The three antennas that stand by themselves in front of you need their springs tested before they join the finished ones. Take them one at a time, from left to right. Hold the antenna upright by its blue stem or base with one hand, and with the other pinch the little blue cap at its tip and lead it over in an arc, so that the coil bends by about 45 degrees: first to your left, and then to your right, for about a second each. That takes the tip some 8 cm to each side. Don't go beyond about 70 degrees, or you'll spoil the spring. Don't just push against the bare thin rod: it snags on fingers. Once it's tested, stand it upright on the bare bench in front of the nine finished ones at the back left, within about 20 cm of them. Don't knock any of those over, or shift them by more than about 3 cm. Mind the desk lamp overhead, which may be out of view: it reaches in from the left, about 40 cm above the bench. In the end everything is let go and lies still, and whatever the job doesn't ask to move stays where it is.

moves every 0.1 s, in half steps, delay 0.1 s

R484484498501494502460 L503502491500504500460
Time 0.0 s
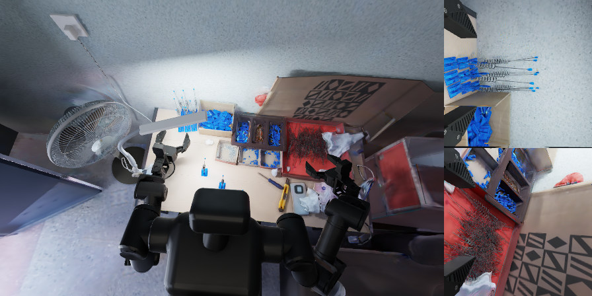C570 R612756332474559577595500532108e587737210 L444757370519525595598498481108e421750224

R467468498501488502460 L507506481500506500460
R457456497503486501460 L509510470498510501460e447478478
R452452496503484501460 L513512465498512501474e434472477
R452450496503482501473 L513514462498514504490
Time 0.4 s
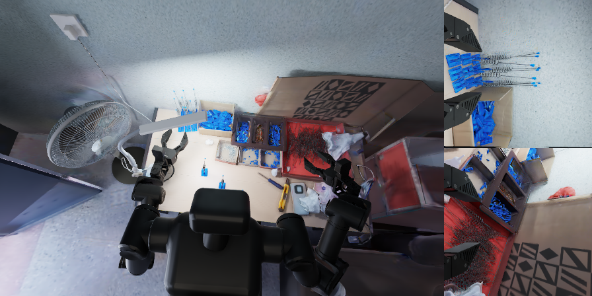C570 R605750331467558575592501540067e589736211 L445758366524525594597498475068e416748221

R452448496504482502484 L517516460497514502500
R450450497504484502493 L512512461498514501500
R450452497503484501500 L512512461498512501500e464474476
R446452498503482501500 L510512462499512503500e464472478
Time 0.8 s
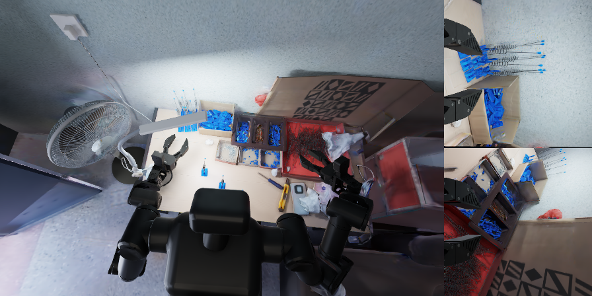C570 R594740330457556571586502551046e592735212 L448761359533527591594499466061e410743216

R446454498504482502500 L515514461499514503500
R443458497504482502500 L514516459498514501500
R443460497504484502500 L510516462497512502500
R437464496504482502500 L510516462497512502500
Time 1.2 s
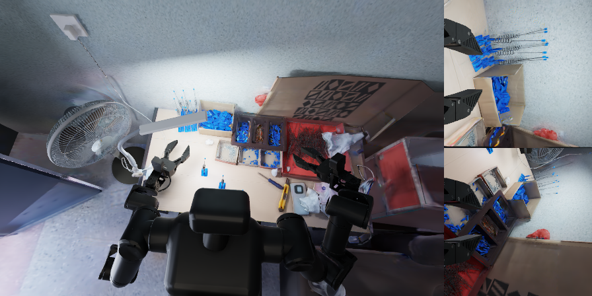C570 R582732329447553566579503561046e596734216 L452763351541527587590500457061e404739212

R435466496504482502500 L513512462498514501500
R435470496503482501500 L512514461498514501500
R433472494503482501500 L510516462497512502500
R432476495504482502500 L510516462497512502500
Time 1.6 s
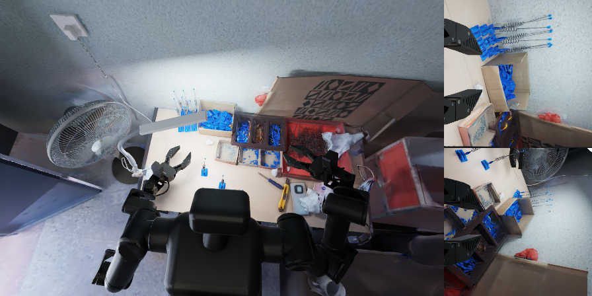C570 R569725328438551560571503571046e598735221 L454765343549529582586500449061e401735208

R432478495504482502500 L510514462499514503500
R431482494504484502500 L510516462499514503500
R429484495504484502500 L510518462497512502500
R429486495502484503500e512496525 L510516462498512501500
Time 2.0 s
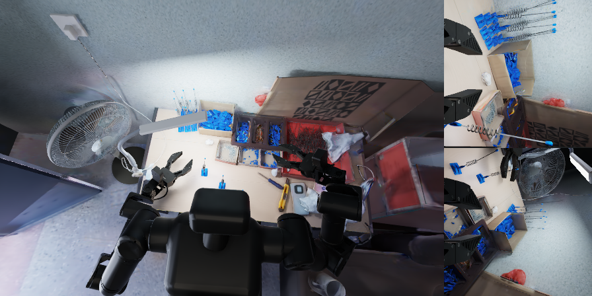C570 R555722327431549553562502579046e599735227 L457768335557530577580500441061e399731206

R429486495502484503500e513494527 L512514461498512501500
R432490492503484501500 L512516461497512502500
R430488492503484501500 L512514461497514502500
R428488493503484501500 L510514462498514501500
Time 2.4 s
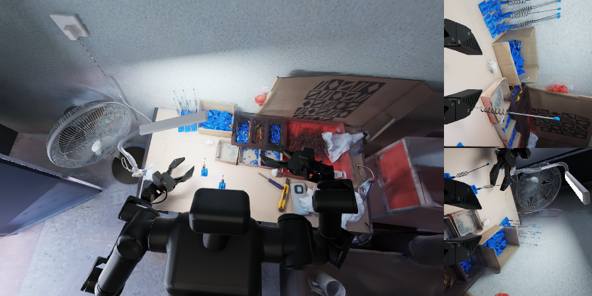C570 R541719326424547546553502585046e600735233 L460770328563531571575500433061e397727203

R429486495504484502500 L510516462498512501500
R428488493504482502500e510494539 L512518461497512502500
R430488492502484503500e512490540 L512516461497514502500
R462494497500490500500 L508510476498508501500
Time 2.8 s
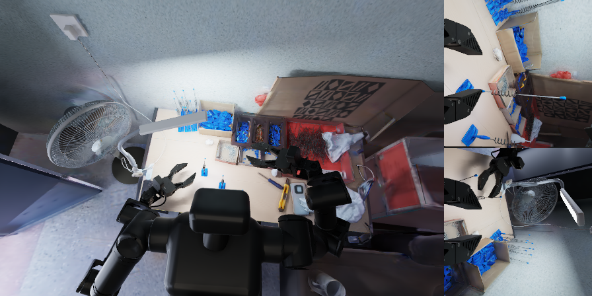C570 R526717324419544538543501590046e600736241 L462772320569533564568500427061e395725202

R467494498502492499500 L505510479498506501500
R460494498503492501500 L508510476500508500500
R458492495502490503500e510490522 L508510476498508501500
R472494497501492502500e518484512 L505508482
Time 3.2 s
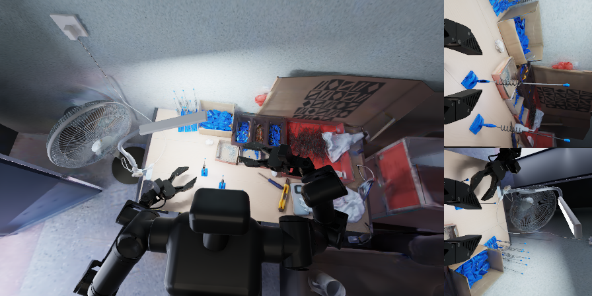C570 R518715324416543533537500593046e601735247 L464774316572533561564500423061e394723202

R483500500 L504506485500506500500
R480498499500496500500 L506504487
R479496497501494502500e516486509 L503506491498504501500
R483496500e521480503 L503504491
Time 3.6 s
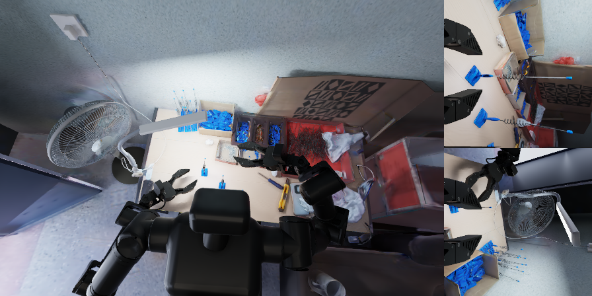C570 R514715323415543530534500594046e602733250 L465775313574533558562500421061e393722202

R490502499499498498500 L503502491
R489500498500496500500 L503502493500502500500
R490498499 L503502493
R490498499e517484503 L503502493500504500500
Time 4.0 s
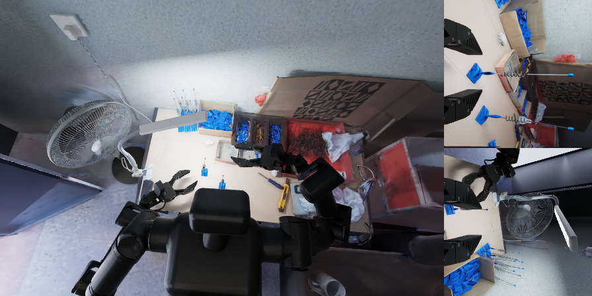C570 R511714323414542528531500595046e605730251 L465775312575534557561500421061e393722202

R490498499500498500500e520480501 L502504492
L501502494
hold
hold
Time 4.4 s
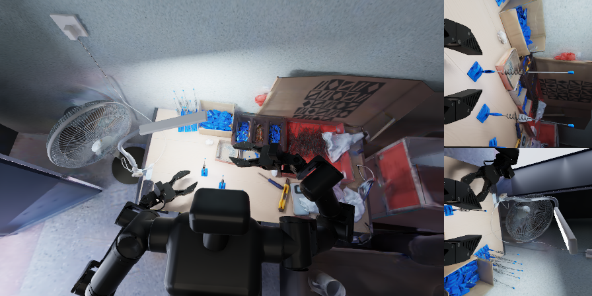C570 R509714323414542528530500595046e607728251 L465775311576534556560500420061e392722202

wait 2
L517508510
L530514523
L539516534
Re513488494 L542518537
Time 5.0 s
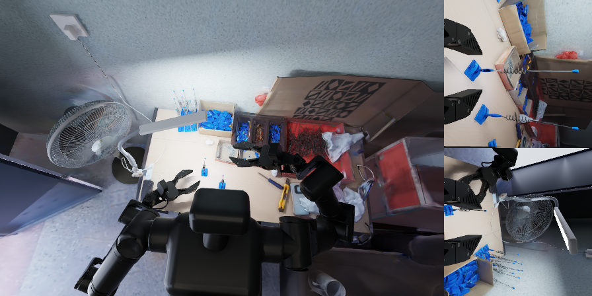C570 R509714323414542528530500595046e607728251 L469777314576534556559500419061e393725205

Re514484493 L541516535
R502504499 L536516531498500501500
L529514526498500501475
L526510524500500500475
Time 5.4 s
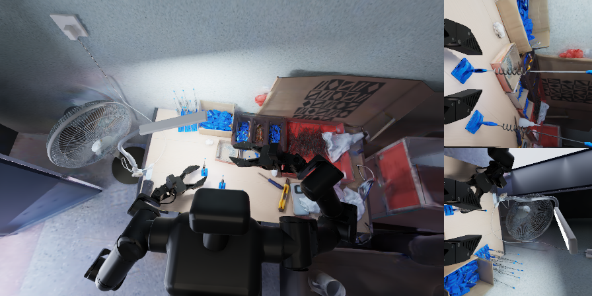C570 R510714323414543528530500595046e609727251 L477781320576535555559500419058e396732210

L513506513500500500460
L503502505500498500460
L499502503500498500468
L501502502500500500485
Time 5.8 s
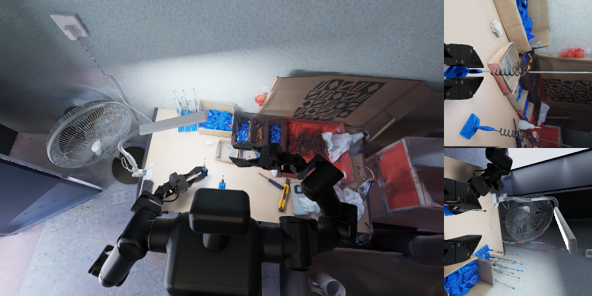C570 R509714323414542528530500595046e609727251 L480782322576535555559500419012e397735213

L498500501500500500493
L498500501500500500493
L498500501500500500493
R477502494500496500500 L491488497500498500493
R455502487500494500500 L483474492
R439500481500490500500e488498547 L468474485500488500493
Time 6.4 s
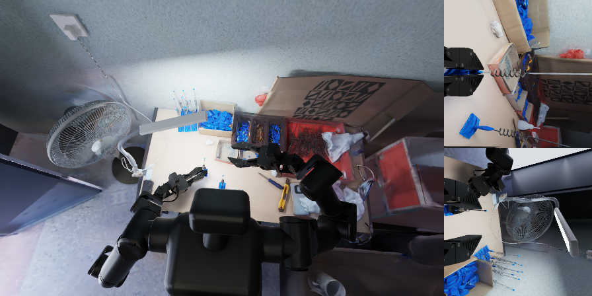C570 R507715322414543527530500596046e608726253 L479780321575535556560500420008e397733211

R433498480502490499500e486494555 L456480481500478500493
R435502479501490497500 L453486476500476500493
R434500477499490498500 L451486477500476500493
R433496480500490500500 L452486475500478500493
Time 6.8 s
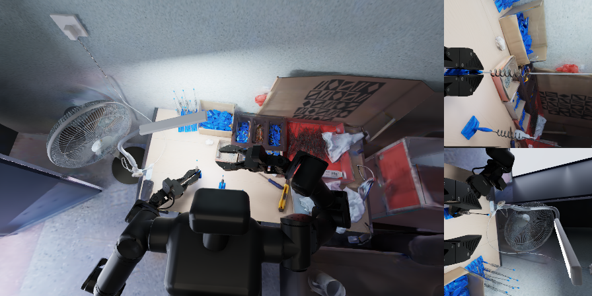C570 R494716318413544521524500597046e604727263 L470776318566535566571500429008e398726201

R432496481503488501500e475492556 L453482476500482500493
R432498478502488499500e479484555 L454478478500486500493
R437504477501490497500 L455472480500488500493
R459498486500494500500 L472482487500492500493
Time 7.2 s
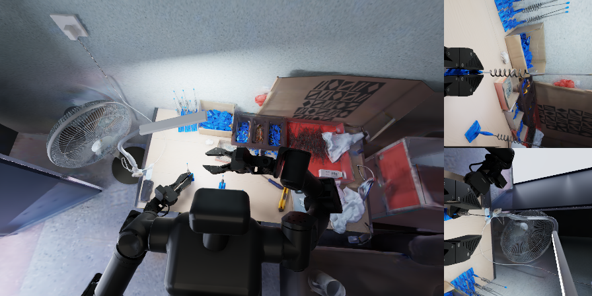C570 R481716314412544516518500598046e598727274 L460773313558535574579500438008e400718192

R464498486500494500500e488486529 L483486492
R463500491500494500500e491482533 L484486494500496500493
R463502488501494497500 L484486494
R474500493 L489490495
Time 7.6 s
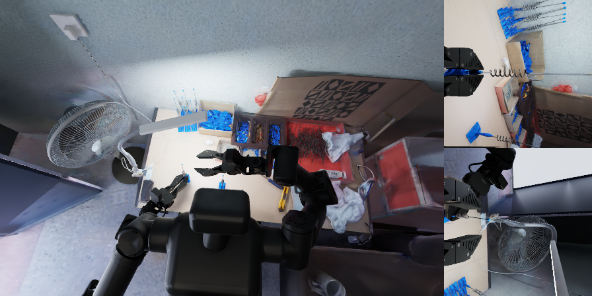C570 R473716312411545512514500599046e594725280 L456770311555535575581500441008e401713189

R477496491500496500500e496486519 L494492499
R481498493e504482517 L500496500
R485502496502496499500 L501496502
R487502494
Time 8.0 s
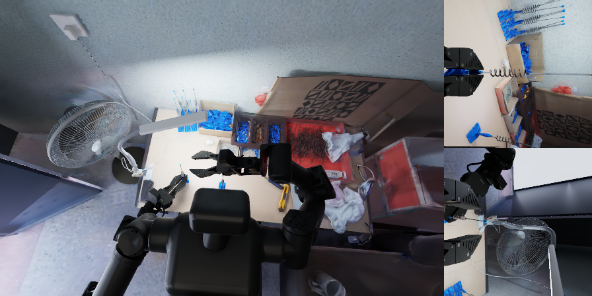C570 R469716311411545511512500599046e592724284 L455769311555535576581500441008e401712188

R486500497
R486498497
R488498496500498500500e499488513
R487498494e502486513
